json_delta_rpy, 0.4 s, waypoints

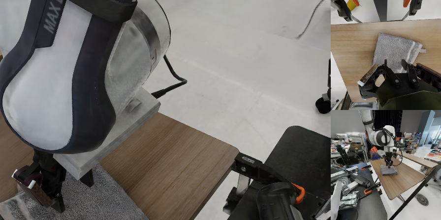R 531 61 66, 0 0 -100, 0 100 0, 53. Camera 189 321 570, 44 -62 -65, -82 -58 0

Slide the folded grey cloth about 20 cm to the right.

{"arm": {"position": {"x": 9.0, "y": 7.5, "z": -14.2}, "rotation": {"roll": 0.1, "pitch": 0.1, "yaw": 0.0}, "grip": 0.60}}
